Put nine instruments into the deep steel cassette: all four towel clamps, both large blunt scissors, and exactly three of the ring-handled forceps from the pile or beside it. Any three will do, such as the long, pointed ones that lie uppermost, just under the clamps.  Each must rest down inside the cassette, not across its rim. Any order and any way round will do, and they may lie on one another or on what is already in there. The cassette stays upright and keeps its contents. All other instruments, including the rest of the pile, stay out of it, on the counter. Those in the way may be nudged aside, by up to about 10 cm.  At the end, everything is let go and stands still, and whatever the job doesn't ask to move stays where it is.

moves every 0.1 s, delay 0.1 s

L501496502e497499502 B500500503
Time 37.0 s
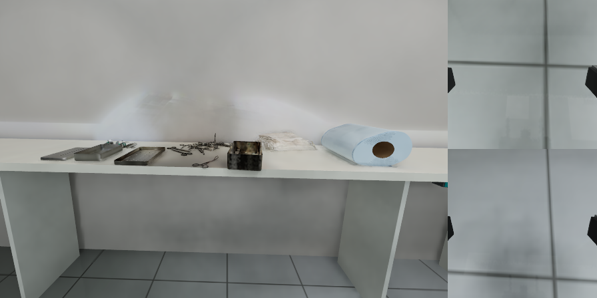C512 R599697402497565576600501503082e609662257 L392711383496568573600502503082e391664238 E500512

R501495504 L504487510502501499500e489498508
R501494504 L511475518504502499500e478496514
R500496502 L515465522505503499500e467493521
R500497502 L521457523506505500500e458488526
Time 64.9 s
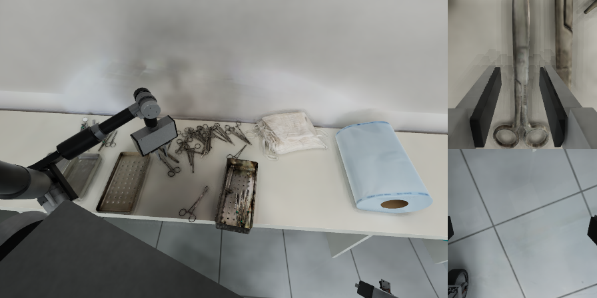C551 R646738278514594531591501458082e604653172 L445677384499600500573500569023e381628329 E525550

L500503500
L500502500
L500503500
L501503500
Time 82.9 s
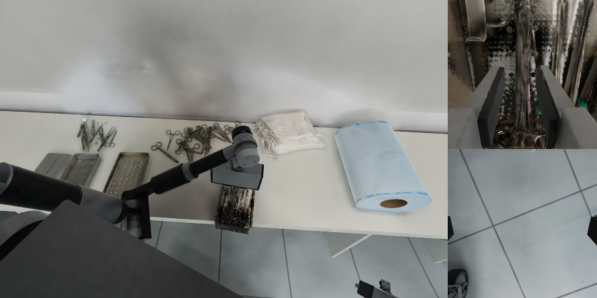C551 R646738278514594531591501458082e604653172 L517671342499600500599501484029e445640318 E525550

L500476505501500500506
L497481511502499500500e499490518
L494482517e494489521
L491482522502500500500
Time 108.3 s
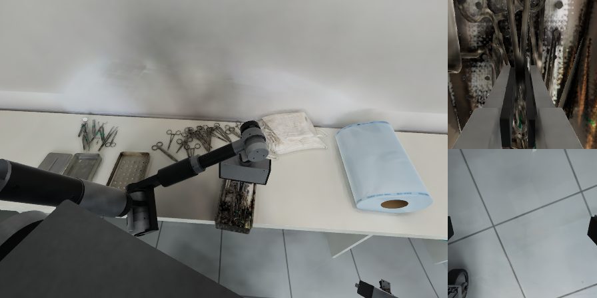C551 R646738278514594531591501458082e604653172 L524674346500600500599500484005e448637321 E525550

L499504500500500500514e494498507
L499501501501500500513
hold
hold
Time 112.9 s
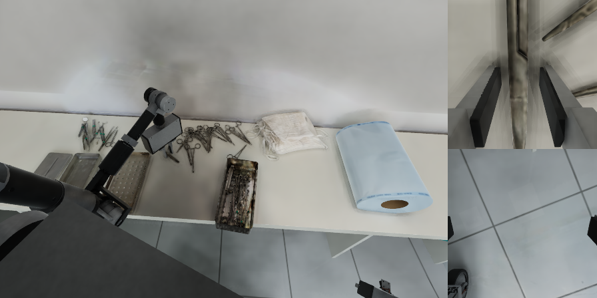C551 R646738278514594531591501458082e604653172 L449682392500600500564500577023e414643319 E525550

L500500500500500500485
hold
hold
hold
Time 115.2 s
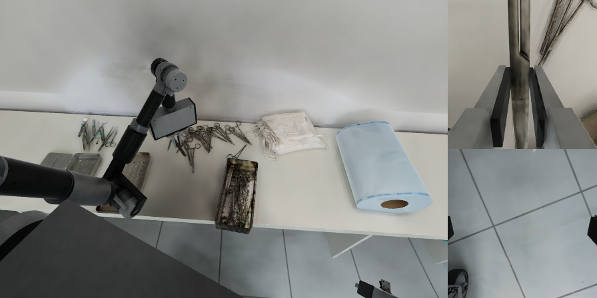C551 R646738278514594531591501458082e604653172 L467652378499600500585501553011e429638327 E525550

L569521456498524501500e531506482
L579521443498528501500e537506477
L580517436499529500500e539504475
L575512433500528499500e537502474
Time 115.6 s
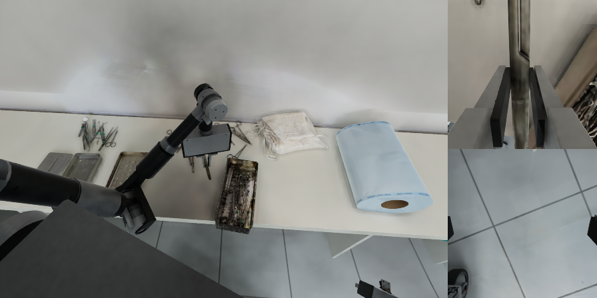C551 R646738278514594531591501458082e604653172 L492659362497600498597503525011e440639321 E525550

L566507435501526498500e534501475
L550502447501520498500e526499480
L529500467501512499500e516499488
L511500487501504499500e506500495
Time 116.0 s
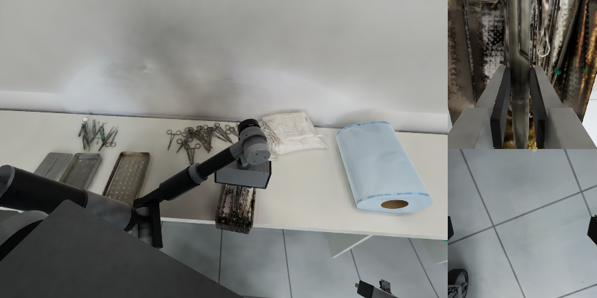C551 R646738278514594531591501458082e604653172 L522663335499600500599501486011e454640311 E525550

L502500497
hold
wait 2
L500506500
L500512500
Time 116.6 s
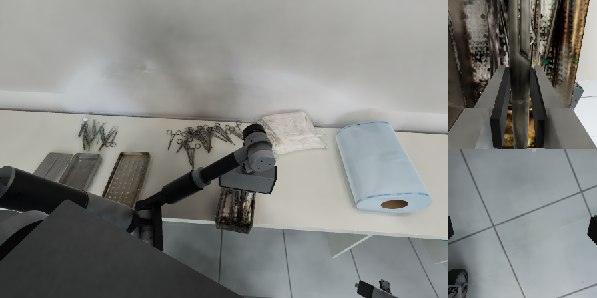C551 R646738278514594531591501458082e604653172 L524663333500600501599500484011e455640310 E525550

L499514500e488500510
L499514500e487499513
L499508501
L500509501
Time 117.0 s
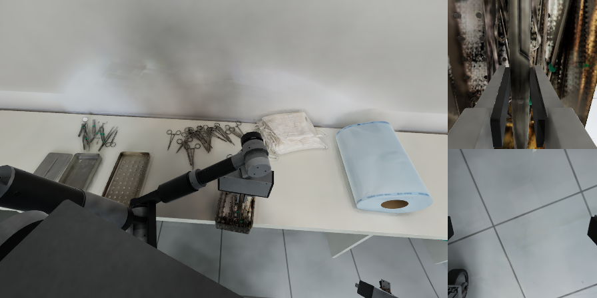C551 R646738278514594531591501458082e604653172 L523669333500600500599500485011e451641312 E525550

L500512500
L500514499e491500507
L499514500e490500508
L498509501
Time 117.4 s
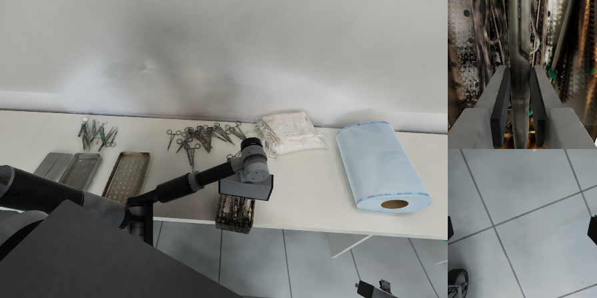C551 R646738278514594531591501458082e604653172 L523674333500600500599500485011e448642313 E525550

L500503500500500500513
L500500500500501500513
L500499500500501500505
hold
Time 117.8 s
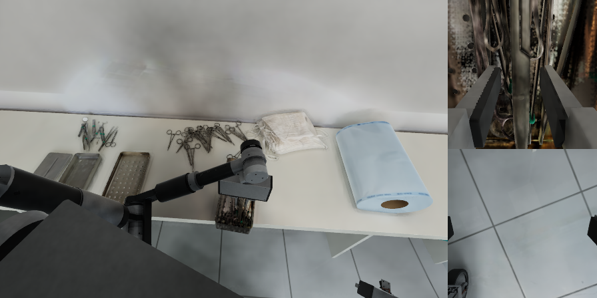C551 R646738278514594531591501458082e604653172 L523675333500600500599500484024e447641314 E525550

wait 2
L500486500
L500472500
L502474501500500500521
L502481501500500500521
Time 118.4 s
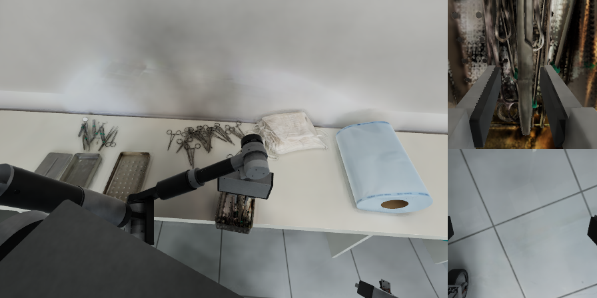C551 R646738278514594531591501458082e604653172 L523669333499600500599501484032e449640315 E525550

L498478509501499500505e503489517
L495472518502498499500e501486524
L491469530503498499500
L490469534502498500500
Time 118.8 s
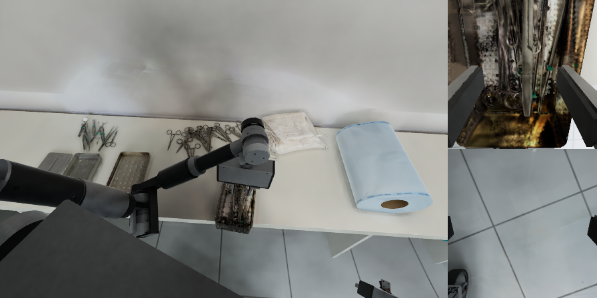C551 R646738278514594531591501458082e604653172 L522660336500600501599501485045e452636320 E525550

L494483520
L499494506
hold
hold
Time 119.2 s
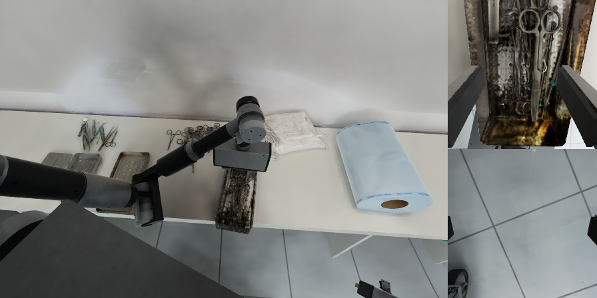C551 R646738278514594531591501458082e604653172 L520652345500600503599500487045e452632327 E525550

L501503509e498499503
L500511531501498500500e492495511
L496520561503496501500e486490521
L488526588504495501500e481484529
L476527607505494500500e477479533
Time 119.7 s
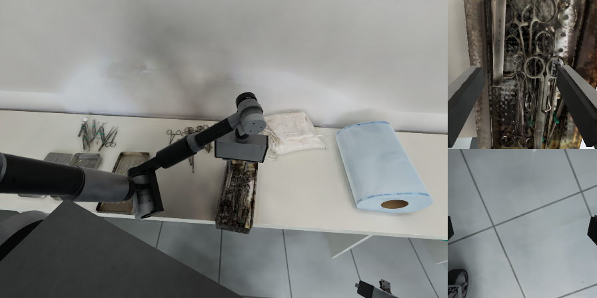C551 R646738278514594531591501458082e604653172 L520658358499600505599501488045e449630330 E525550

L462524616506493500500e475476534
L451518613506493500500e476475532
L447512600506494500500e478476527
L453507577505495500500e483480521
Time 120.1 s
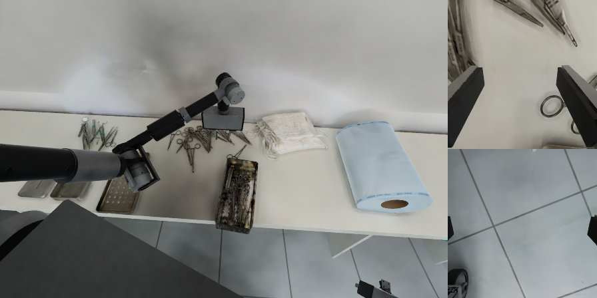C551 R646738278514594531591501458082e604653172 L503669409499599514600501497045e438620344 E525550

L469502546503497500500e490487512
L487500516e496495505
L498499503
hold
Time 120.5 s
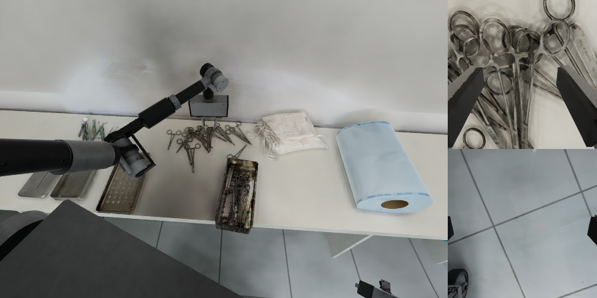C551 R646738278514594531591501458082e604653172 L492671426498598518600501502045e434616349 E525550

hold
hold
L501506500497500500478
L502511500495500500478
L502513499495500500493
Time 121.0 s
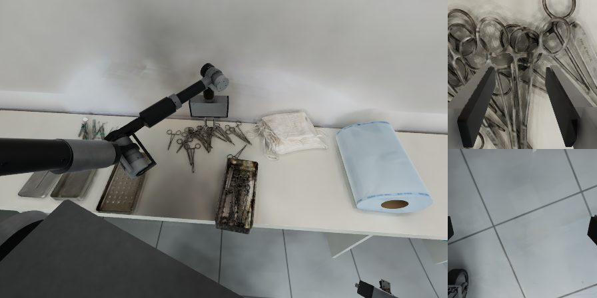C551 R646738278514594531591501458082e604653172 L492673426498599515600501501028e434615350 E525550

L502513499495500500500
L501511499496500500500
L501510500
L501512500
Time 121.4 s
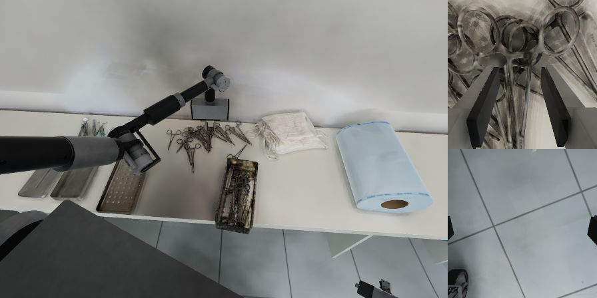C551 R646738278514594531591501458082e604653172 L493678426498600509600501501025e437612351 E525550

L500508500
L500505500
L500506500
L500504499500500500486
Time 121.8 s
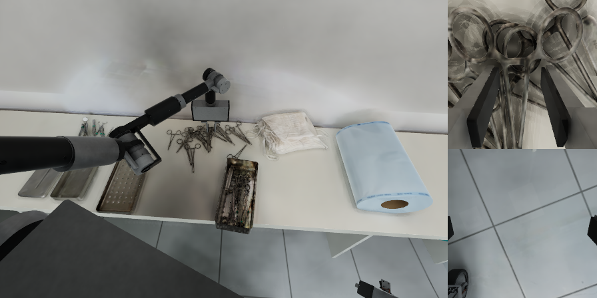C551 R646738278514594531591501458082e604653172 L493680427499600510600501501025e438612351 E525550

L500502499500500500486
L500501499500500500494
L499501499500500500495
L500501499500500500495
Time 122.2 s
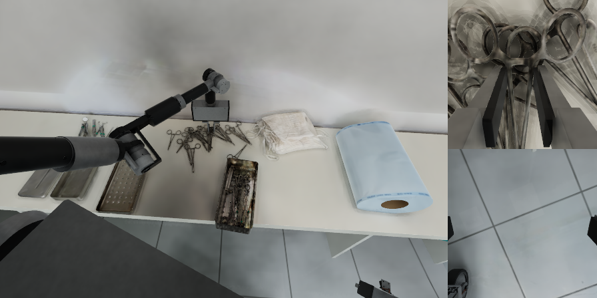C551 R646738278514594531591501458082e604653172 L493680427499599510600501502016e438613351 E525550

L500501499499500500495
L499495499499500500505
L499489500
L500475500
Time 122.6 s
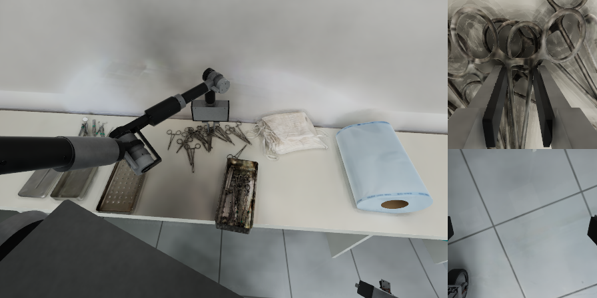C551 R646738278514594531591501458082e604653172 L493680426499600509600501501016e438612351 E525550

L500462500
L504461494501501499500
L507466486501502499500
L509470477500503500500
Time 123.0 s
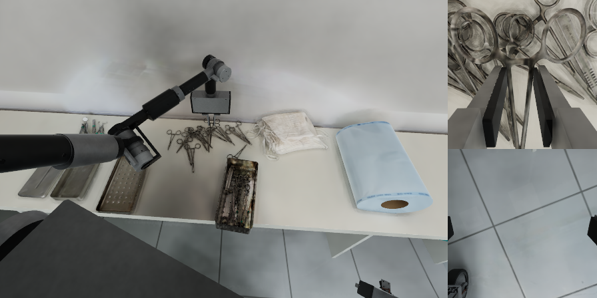C551 R646738278514594531591501458082e604653172 L494667424499600509600501501016e437611352 E525550

L511470471
L513470467500502500500
L515470463500503500500
L509484480
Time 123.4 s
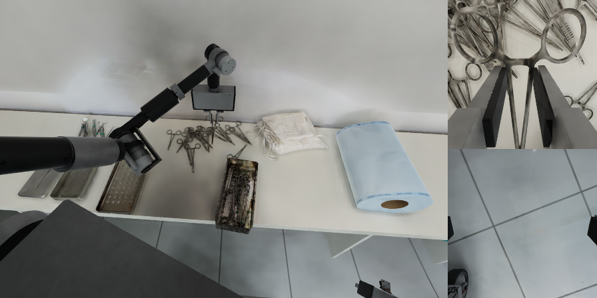C551 R646738278514594531591501458082e604653172 L498652411499600509600501498016e438613350 E525550

L503496495
hold
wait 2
L508507485500502501500e503509493
L525521446501505503500e513528473
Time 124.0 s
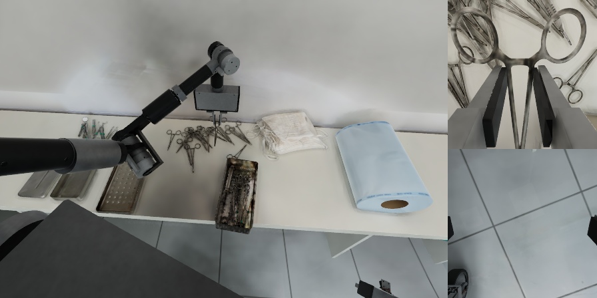C551 R646738278514594531591501458082e604653172 L501650406499600509600501496016e441616347 E525550

L541531403501508503500e523545451
L545528381499508500500e526550437
L537515388498506497500e523541437
L524505422498504496500e515526455
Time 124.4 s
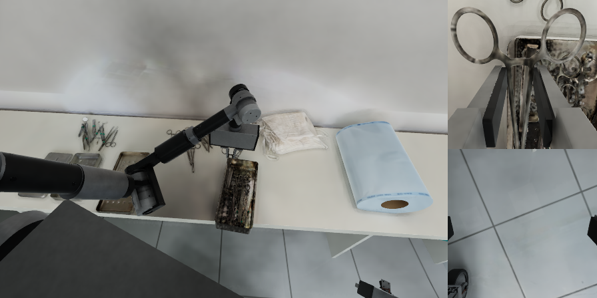C551 R646738278514594531591501458082e604653172 L516660367498599510599504487016e448630330 E525550

L510502467499502498500e505511480
L501501493
hold
hold
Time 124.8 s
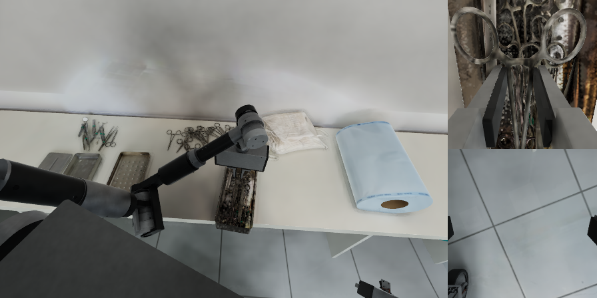C551 R646738278514594531591501458082e604653172 L521660353501600509599501484016e452636320 E525550

hold
L500506500
L500512500
L500514500
L499514500e488501506
L499512499e488500508
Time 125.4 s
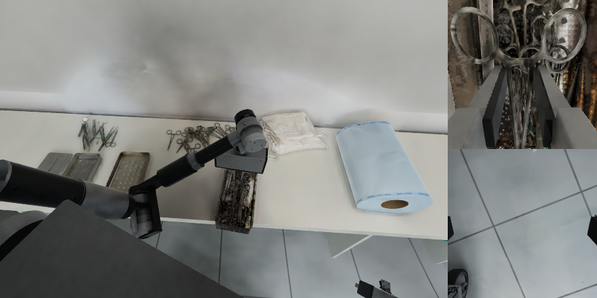C551 R646738278514594531591501458082e604653172 L521665353501600509599500484016e450637320 E525550

L499512501
L500513500
L499514500
L499514500
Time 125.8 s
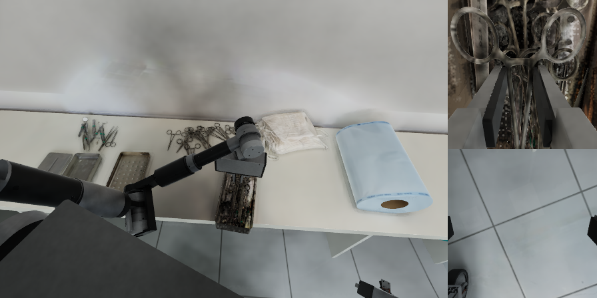C551 R646738278514594531591501458082e604653172 L521670353501600509599500484016e446638321 E525550

L499512500
L499507499500500500514e494499504
L500502499500500500513e495498505
hold
